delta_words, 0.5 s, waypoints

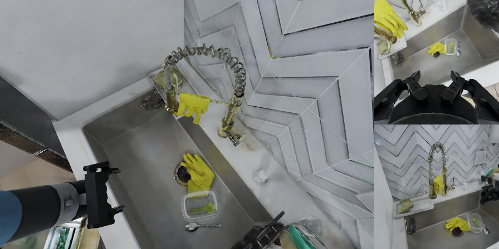R -180 558 86, 35 89 29, 18 24 -95, 85. Camera 727, 0 89 45, 100 0 0

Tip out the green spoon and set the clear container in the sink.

R right 40 down 54 away 10 tipnear 6 close 1
